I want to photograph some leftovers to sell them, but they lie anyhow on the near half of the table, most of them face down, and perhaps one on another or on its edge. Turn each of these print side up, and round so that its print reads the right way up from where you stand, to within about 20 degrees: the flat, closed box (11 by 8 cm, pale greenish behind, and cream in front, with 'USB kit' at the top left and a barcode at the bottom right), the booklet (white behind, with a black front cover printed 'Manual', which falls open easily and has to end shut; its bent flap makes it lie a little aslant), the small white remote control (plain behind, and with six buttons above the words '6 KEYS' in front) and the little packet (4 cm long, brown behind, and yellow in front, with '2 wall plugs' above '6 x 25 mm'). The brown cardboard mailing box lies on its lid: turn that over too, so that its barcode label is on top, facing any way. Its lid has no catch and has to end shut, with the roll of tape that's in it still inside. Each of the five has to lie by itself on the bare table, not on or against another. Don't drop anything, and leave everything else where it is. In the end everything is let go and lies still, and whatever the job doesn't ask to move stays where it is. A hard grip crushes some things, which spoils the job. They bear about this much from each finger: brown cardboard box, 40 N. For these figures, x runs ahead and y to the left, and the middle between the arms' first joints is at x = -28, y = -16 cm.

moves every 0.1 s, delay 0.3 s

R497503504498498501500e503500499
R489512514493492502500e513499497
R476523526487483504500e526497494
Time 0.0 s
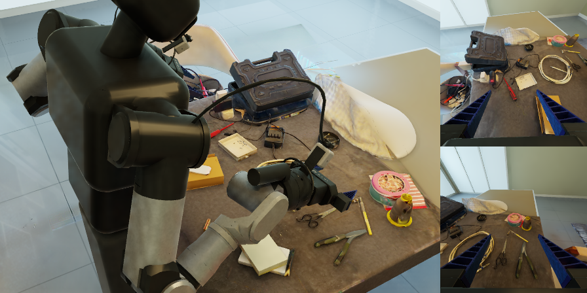C539 R573698465574529560562503422104e473687381 L483698570578559523527501404104e374672524

R464535530480475506500e537495492
R454543524474469505500e546491491
R447547510470465504500e550486491
R446548490467462504500e552481493
R451543469465461504500e552477494
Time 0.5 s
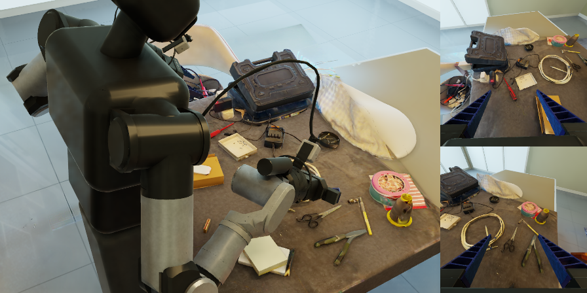C539 R560710475552550569582492444104e484685378 L483698570578559523527501404104e374672524

R461535451465463503500e548474496
R472524442468466503500e541473497
R482513442473472504500e533474497
R491505451479480503500e524479498
R497501469488489501500e514487499
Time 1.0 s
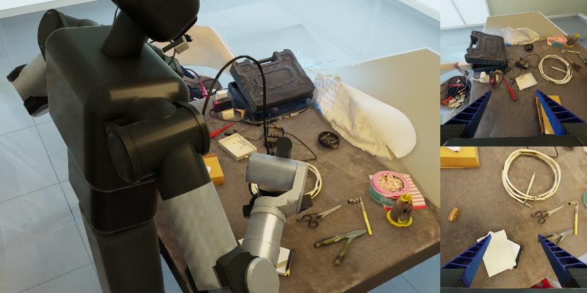C539 R534732462503590543598488518104e508675374 L483698570578559523527501404104e374672524

R499500488495496501500e505495499
R499500498
hold
hold
hold
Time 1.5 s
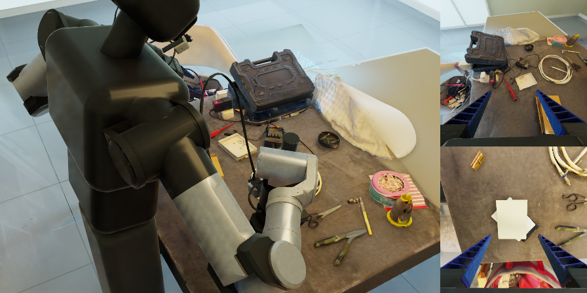C539 R530735444491598518590500543104e518667373 L483698570578559523527501404104e374672524

hold
R498506501
R496512502
R495515502
R494515501
R495515501500501500500e498501499
R494515502e498501500
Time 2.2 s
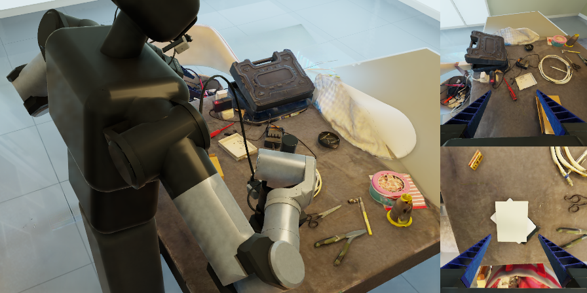C539 R530737445491598518590500543104e517668374 L483698570578559523527501404104e374672524

R498513500
R499511500
R500510499
R499510499
R499507500
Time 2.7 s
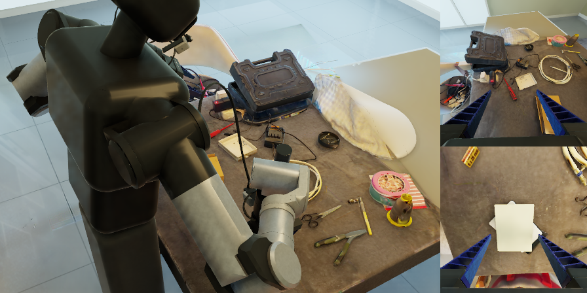C539 R528744446492598518590500543104e516670374 L483698570578559523527501404104e374672524

R499505499
R500503499500500500460
R500502499500501500460
R499501500500500500460
R499500500500500500460
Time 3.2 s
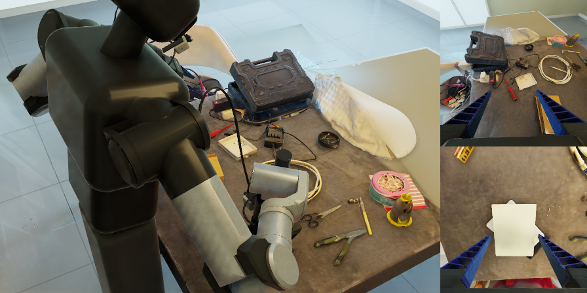C539 R528748446492598518590500543097e515671375 L483698570578559523527501404104e374672524

R499500500500500500460
R499500500500500500460
R500492500
R500484500
R502484501505505504490
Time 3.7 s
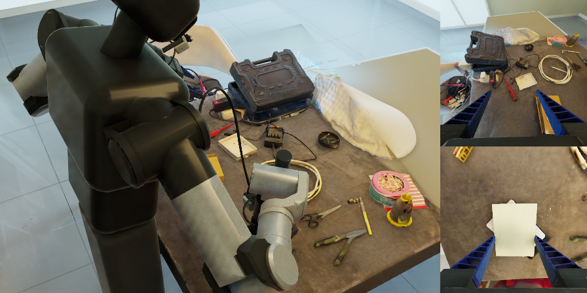C539 R528748446492598518591500543083e515670374 L483698570578559523527501404104e374672524

R502487503510510508490
R503488500511512509490
R503486501511512509490
R503484502510512510490
R503483503509512511490
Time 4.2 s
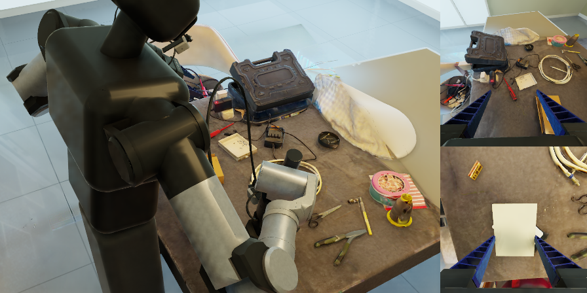C539 R526742447485595528594504535083e514668370 L483698570578559523527501404104e374672524

R504481505509511512490
R503480506509510512490
R504478506509510512490
R503477507509510513490
R503476508509510513490
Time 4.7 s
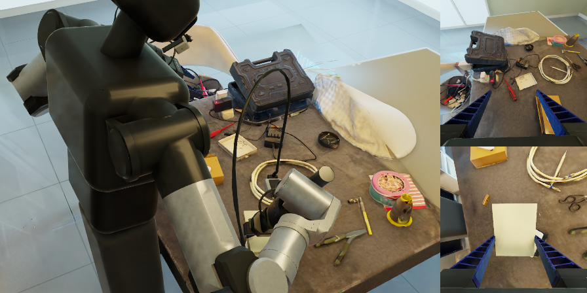C539 R526732450474583549596520518083e509666364 L483698570578559523527501404103e374672524

R502475509508509514490
R502474509508509515490
R503472510508508515490
R503472511508507515490
R503471512508507515490
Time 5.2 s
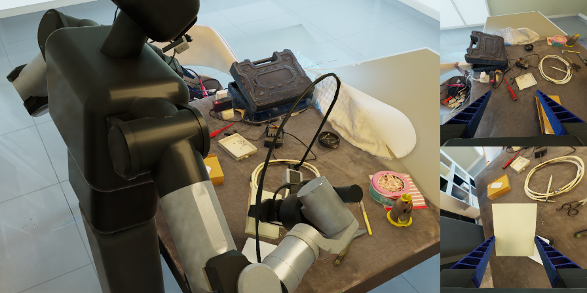C539 R526719455465565567590542507083e507666363 L483698570578559523527501404103e374672524

R503471512508507515490
R503470511508506515490
R502470511508505516490
R502471512507504517490
R502472512507504517490
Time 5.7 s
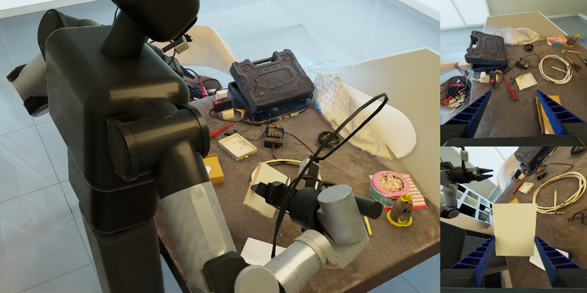C539 R526705461458543580575566504083e508668366 L483698570578559523527501404103e374672524

R502472511507503516490
R502474510507502516490
R503474510508502517490
R502477509507501518490
R501479509507500517490
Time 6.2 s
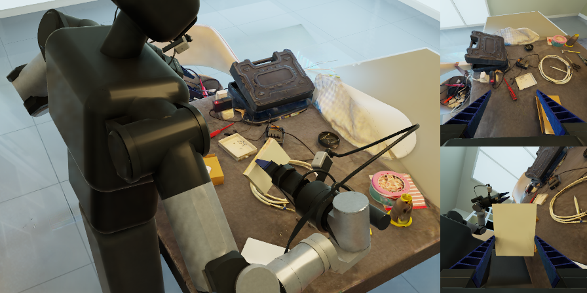C539 R526690466454518587552585510083e508672370 L483698570578559523527501404103e374672524

R501483508507500517490
R501486506507499518490
R501493503504499510490
R501498501
hold
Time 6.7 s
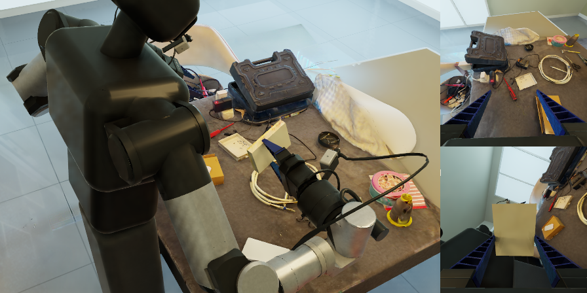C539 R527679471454490588523595522083e509676376 L483698570578559523527501404103e374672524

hold
L506500494497501498500e502502501
L522501478490504494500e509506505
L543499457481507489500e518512510
L558494436473511486500e527516515
L564486419466515485500e535518517
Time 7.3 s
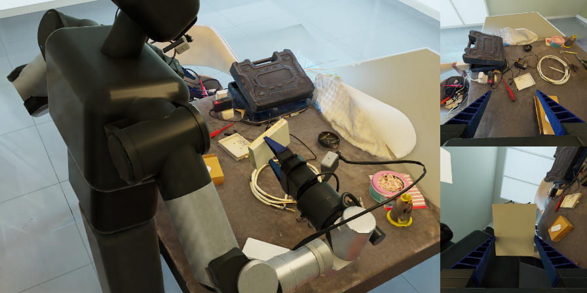C539 R527678471454486588517595524083e509677378 L485699567579558519526497403103e375673525

L562478408462517487500e541518519
L554472403461518491500e544515519
L543468403462520494500e546512518
L531468410465520498500e545508516
L520472422469518503500e541504514
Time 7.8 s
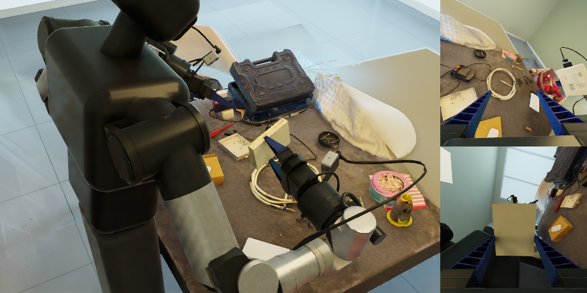C539 R527678471454486588517595524083e509677378 L513691527589535470497440420103e391680532

L512477436475516505500e535501512
L506484454483512505500e527500508
L503492474491507503500e516500504
L502497490496503501500e507500502
L501500498
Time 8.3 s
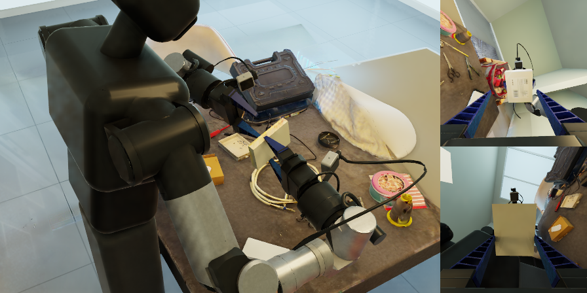C539 R527678471454486588517595524083e509677378 L524677487573508432481407469103e410683539

hold
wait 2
L506501493
L511502488
L510501488
L508501491
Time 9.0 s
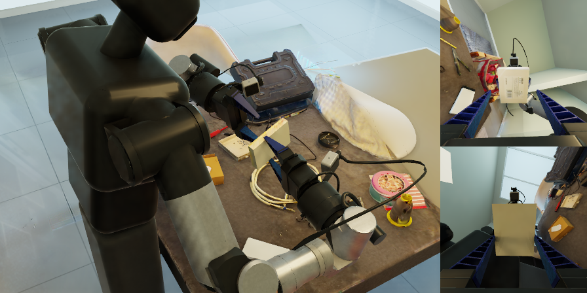C539 R527678471454486588517595524083e509677378 L525675482569505428482405476103e414683540

L507501492
L507500494
L506500495
L505500496
L504501496
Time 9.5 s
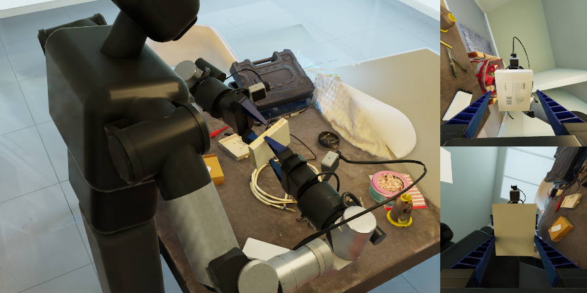C539 R527678471454486588517595524083e509677378 L529676476569505428482405476103e419685538

L504500497
L504500497
L504500497
L503500498500500500460
L501500499500500500460
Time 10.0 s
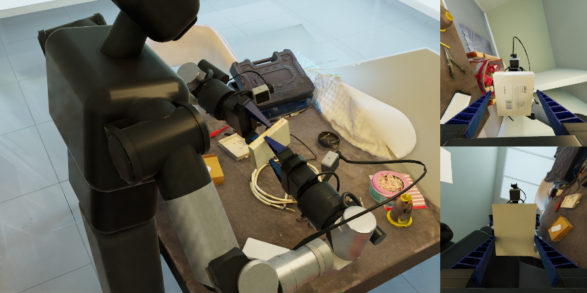C539 R527678471454486588517595524083e509677378 L531676474569505428482405476103e421685538

L501500500500500500460
L500501500500500500460
L500501500500499501460
L500501500500499501460
hold
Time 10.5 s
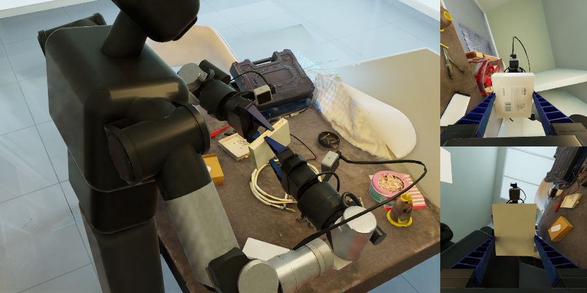C539 R527678471454486588517595524083e509677378 L532676474569505428482405476080e422685537

hold
hold
hold
R499501500500500500522
R499501500500500500522
R500500500500500500519
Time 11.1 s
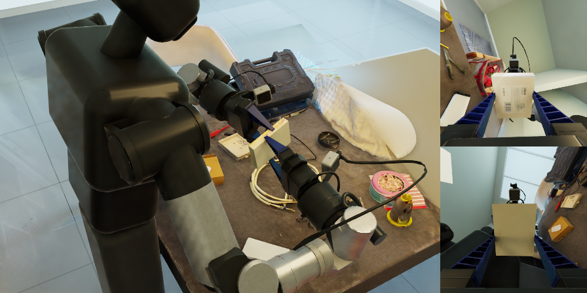C539 R527677471454486588517595524083e509677378 L532676474570505428482405476080e422685537

hold
hold
hold
hold
R506503489
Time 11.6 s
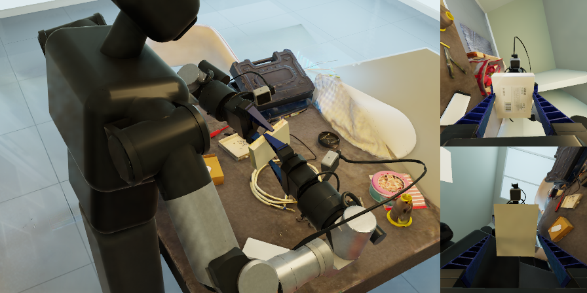C539 R527677471454486588518595525103e509677378 L532677474570506428483404476080e422685537

R512504479
R512502484
R514488479
R518475468
R515482478e508484484
R505496493e503492492
R499502499
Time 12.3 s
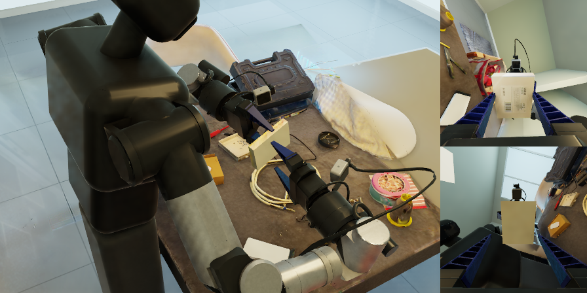C539 R532675461453486587517595525103e511674376 L532676474570506428483404476080e422685537

hold
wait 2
L500502502e500500500
L498509508501499504490e495500500
L494521517501497509490e489500499
L489530525501495513490e481501498
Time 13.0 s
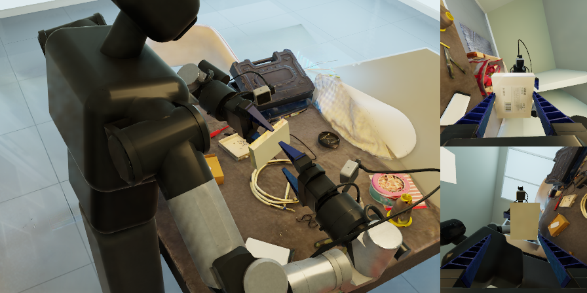C539 R534672457454486588517595525103e512671372 L532676474570505428483405476080e421685537

L483540533501493518490e476500497
L477547541501490522490e472499497
L470554548501488525490e468497496
L461558554502485528490e466496495
L451562560502482531490e464494494
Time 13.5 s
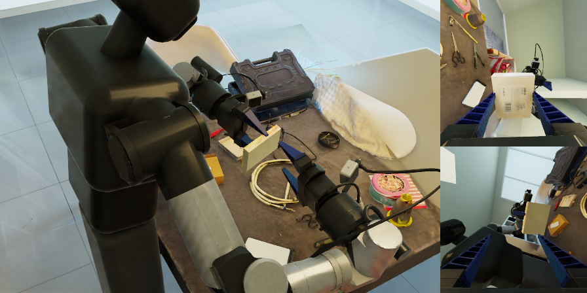C539 R534672457454486588518595524103e512671372 L527691486572524435507404473080e414685537

L440561563502480532490e463491493
L430559566503477534490e463489492
L420553565503474535490e464487492
L412544563504473534490e465485491
L406534560505472532490e466483491
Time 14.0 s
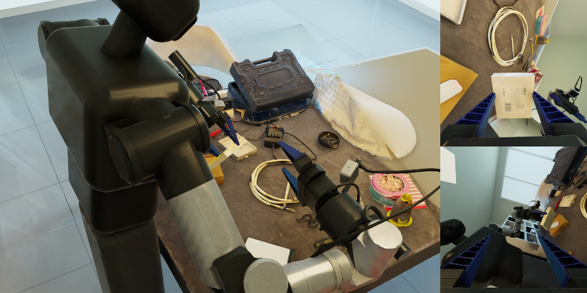C539 R534672457454486588518595524103e512671372 L503722517564565460564426482080e396682535

L405523555506472530490e469482491
L407514548507473528490e472482492
L414505540507475524490e476483492
L424499532507478520490e480484493
L437496524506482516490e484487494
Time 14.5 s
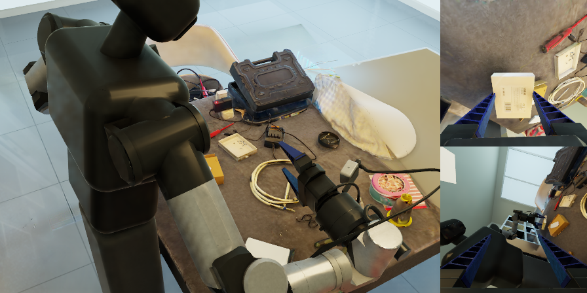C539 R534672457454486588518595525103e512671372 L457740550527596493595475521080e380674531

L453495516504487512490e489490496
L472496509503492507490e494494498
L489498503501497503490e497498499
L496500499
L498501499
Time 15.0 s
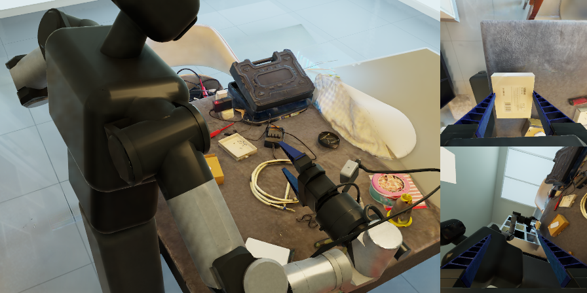C539 R534672457454486588518595525103e512671372 L426739565497600508587498550080e371667529

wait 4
L500507499
L500513499
L500515499
L501515500e499496504
L501516500e499496505
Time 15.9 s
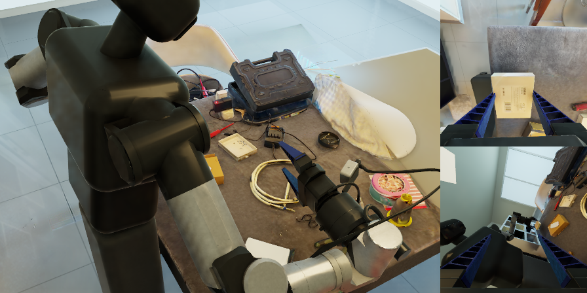C539 R534672457454486588518595525103e512671372 L424741565495600508586500551080e371667528

L498516499
L498513499
L501510500
L502507501
L501505500
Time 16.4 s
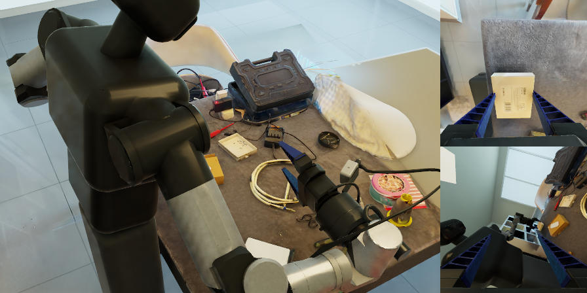C539 R534672457454486588518595525103e512671372 L423748565495600508586500551080e371667529

L501502500500500500520
L501500500500500500520
L501500500500500500516
hold
hold
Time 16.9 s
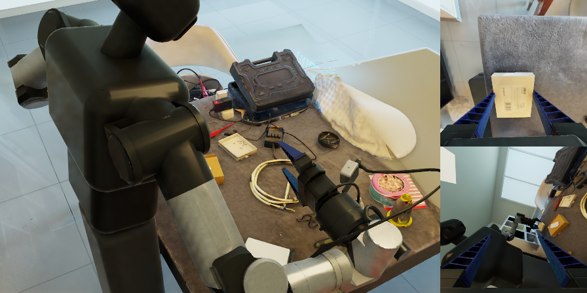C539 R534672457454486588518595525103e512671372 L423751565495600508586500551089e372668528

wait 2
L500488500
L500476500
L500464502501500500505
L500459501501500500505
L500474501e492482510
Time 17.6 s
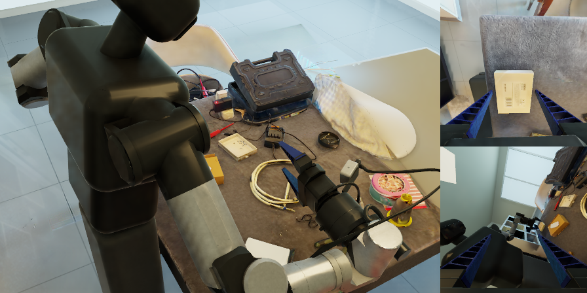C539 R534672457454486588518595525103e512671372 L424748565495600508586500552098e372667529

L500492501e494487507
hold
hold
hold
hold
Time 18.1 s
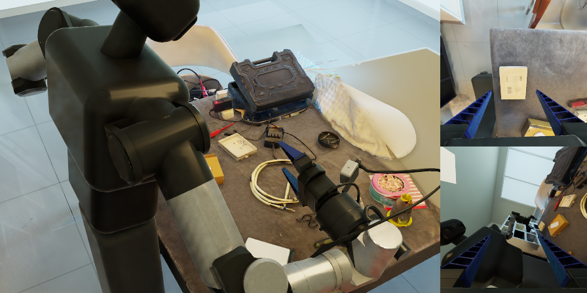C539 R534672457454486588518595525103e512671372 L424736565495599509586500552102e369661532

R500501501499500501500e500500500
R497505502497499502500e500500500
R493510504493497503500e501500501
R490516507489495504500e503499502
R488519508487494504500e505499503
R486523509484494505500e505499504
R484526508481494506500e505498504
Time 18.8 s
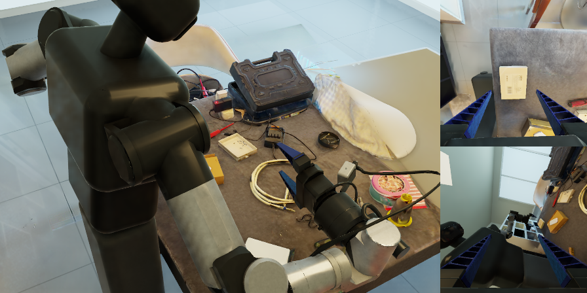C539 R532675458452491587513597518103e513671372 L424736565495600509586500552102e369661533

R482529507478493506500e507498504
R482533506476493505500e508497505
R483535504475494505500e508497506
R484536501473496504500e507497505
R486537498472497503500e507497505
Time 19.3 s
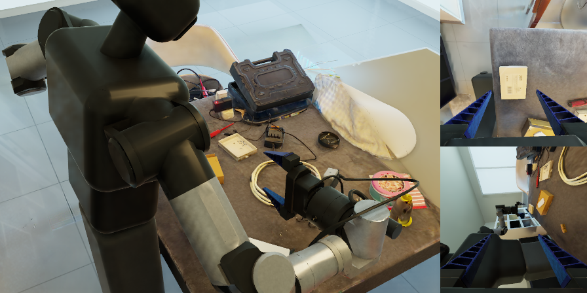C539 R525690462443514581502599484103e515670374 L424736565495600509586500552102e369661533

R488537496472498501500e508497505
R490538494472500500500e508496505
R493537492472502498500e508496505
R497536490472503497500e508496505
R501533490474504495500e508496506
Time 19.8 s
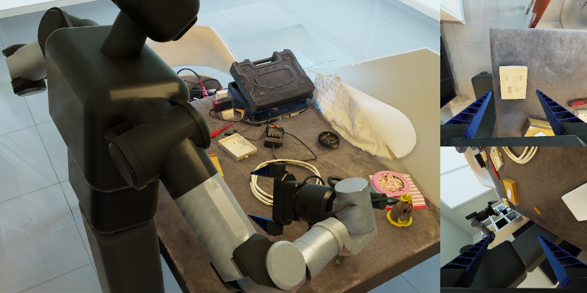C539 R518710461437548562497577437103e519668377 L424736565495600509586500552102e369661533

R504531489475506493500e507496505
R506528489477507492500e507496504
R509525489480507492500e507495505
R511523490482508491500e507495505
R513520491484508490500e506496504
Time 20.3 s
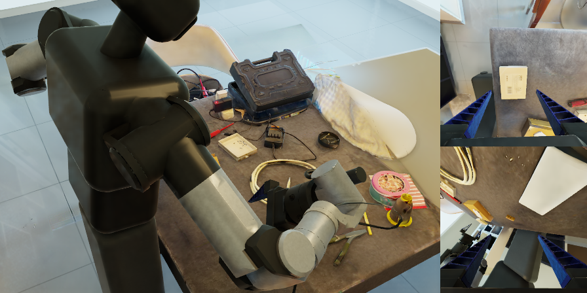C539 R518728455447577536492537408103e523666379 L424736565495600509586500552102e369661533

R513516492486508490500e506496504
R514513493488508490500e505496504
R513511495490507491500e505497504
R512509497492506492500e504497504
R511507497494505492500e504497503
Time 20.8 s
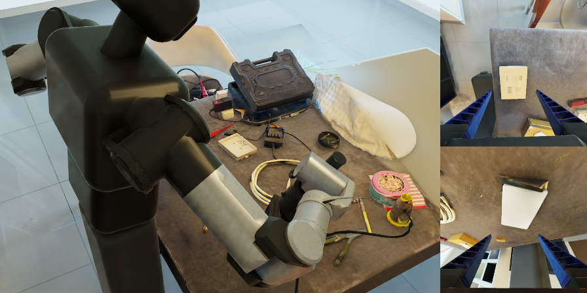C539 R524739449465592516480509403103e526664381 L424736565495600509586500552102e369661533

R509505498496504494500e503497501
R506503499497503496500e502498501
R505501500498502497500e501499501
R502500501e501499500
hold
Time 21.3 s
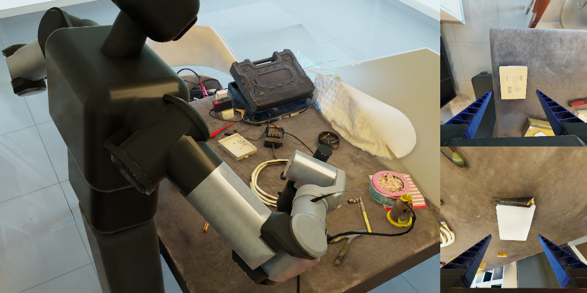C539 R530744447478597507470500405103e528663382 L424736565495600509586500552102e369661533

hold
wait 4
R502502499
R504505498500501500500
R504505498
R503505498500502500500
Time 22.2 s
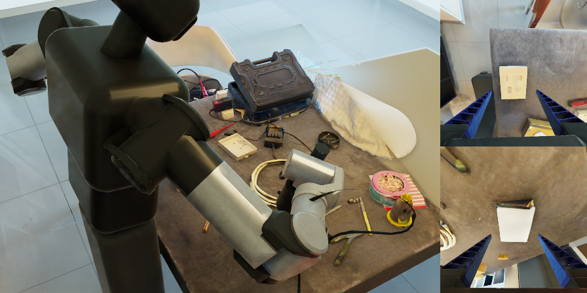C539 R531744448480598506469500405103e528662383 L424736565495600509586500552102e369661533

R503506498
R503506498
R503506498500502501500
R503506499
R502505498500502501500
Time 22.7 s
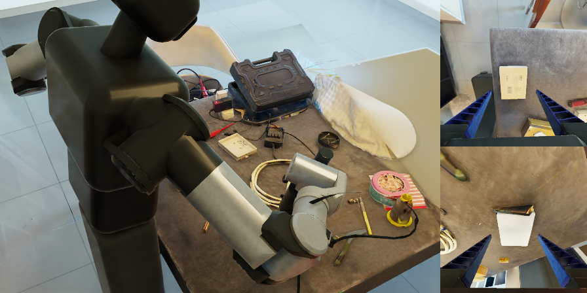C539 R533746447481598507467500405103e528663382 L424736565495600509586500552102e369661533

R500506500
R499507500
R498507500
R498507499
R498508499
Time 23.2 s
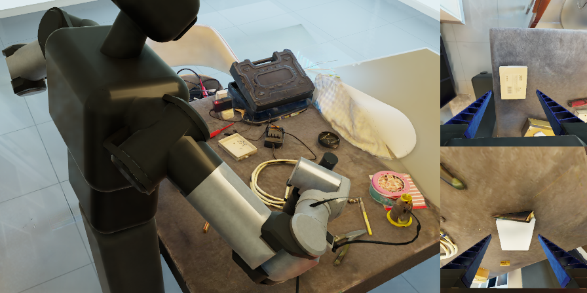C539 R535748446481598508465500406103e527663383 L424736565495600509586500552102e369661533

R498507499
R498505499
R498504500
R498504500
R498504499
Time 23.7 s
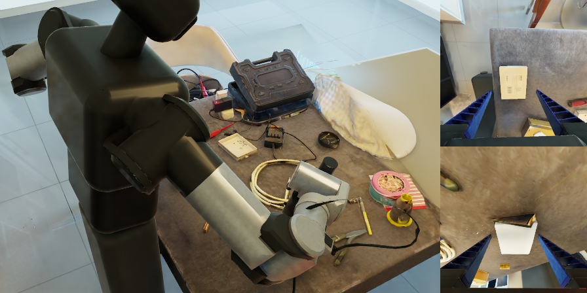C539 R535751446481598508465500406103e527664383 L424736565495600509586500552102e369661533

R498504499
R498504499
R498504500
R498504499
R498504499
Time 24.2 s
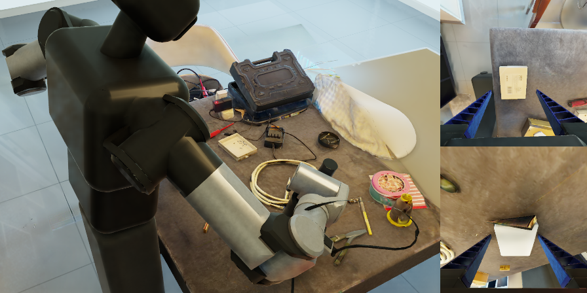C539 R535752446481598508465500406103e527665384 L424736565495600509586500552102e369661533

R498504499
R500500500
hold
hold
hold
hold
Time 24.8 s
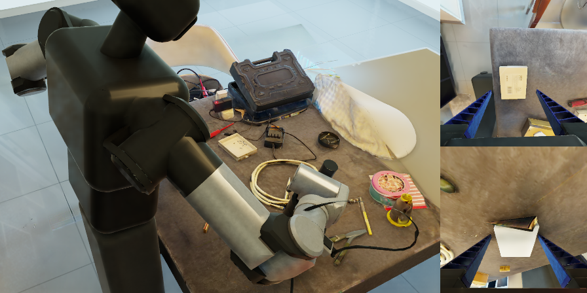C539 R535753446480598508465500406104e527665384 L424736565495600509586500552102e369661533

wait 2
R499501500
R499501500500500500460
R500501500500500500460
R500501500500500500460
R500501500500500500460
R500501500500500500460
R500501500500500500460
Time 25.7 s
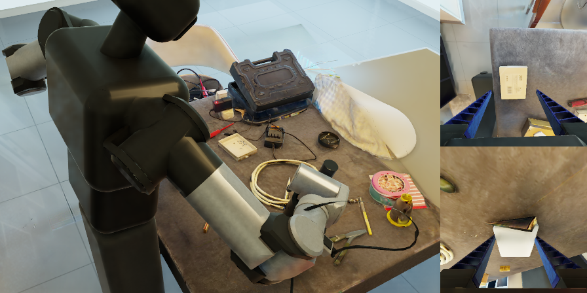C539 R535753446480598507465500406083e527665384 L424736565495600509586500552102e369661533

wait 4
R500493499 L500495500
R500485499 L500490500
R500480502507496502490 L501488499496506495500
R500480505514493505490 L503489498492511490500e487478500
R498480506516493506490 L503489498493511488500e487479499
